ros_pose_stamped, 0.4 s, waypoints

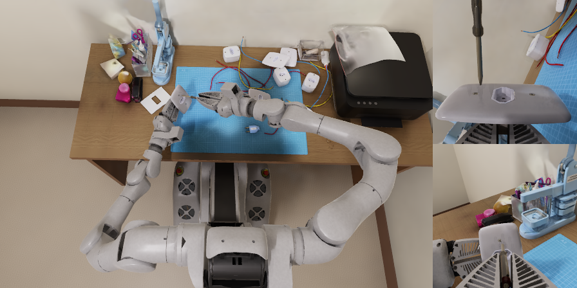R 565 105 191, 42 78 -47, 85 -52 -12, 12. L 611 215 94, 96 -27 -4, -16 -44 -88, 12. Camera -15 55 1252, 34 -1 -94, 1 -100 2
right_pose: {position: {x: 0.5646, y: 0.1048, z: 0.1910}, orientation: {x: -0.762, y: -0.391, z: -0.423, w: 0.294}}
right_gripper: {position: 0.0116}
left_pose: {position: {x: 0.6109, y: 0.2150, z: 0.0936}, orientation: {x: -0.560, y: 0.455, z: -0.636, w: 0.272}}
left_gripper: {position: 0.0118}

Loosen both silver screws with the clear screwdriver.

right_pose: {position: {x: 0.5638, y: 0.1061, z: 0.1929}, orientation: {x: -0.741, y: -0.426, z: -0.438, w: 0.278}}
right_gripper: {position: 0.0000}
left_pose: {position: {x: 0.6113, y: 0.2151, z: 0.0940}, orientation: {x: -0.560, y: 0.455, z: -0.636, w: 0.273}}
left_gripper: {position: 0.0000}
